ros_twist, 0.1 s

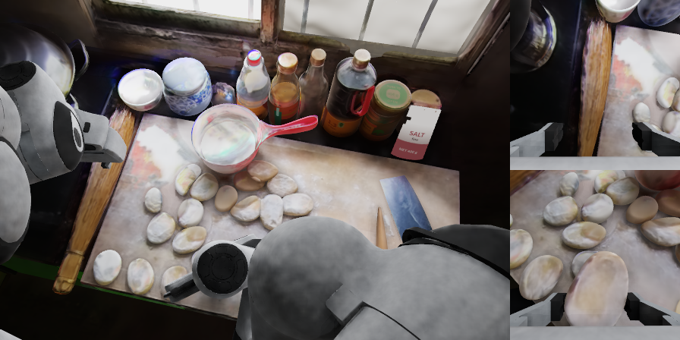R 254 141 47, 17 17 -97, 63 -78 -2, 62. L 401 455 132, 0 0 -100, 17 -99 0, 78. Camera 85 23 889, 44 9 -89, 20 -98 0

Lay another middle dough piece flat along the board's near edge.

right_twist: {linear: {x: -0.076, y: 0.003, z: -0.044}, angular: {x: -0.01, y: 0.00, z: -0.03}}
right_gripper: {position: 0.062}
left_twist: {linear: {x: 0.000, y: 0.000, z: 0.000}, angular: {x: 0.00, y: 0.00, z: 0.00}}
left_gripper: {position: 0.078}
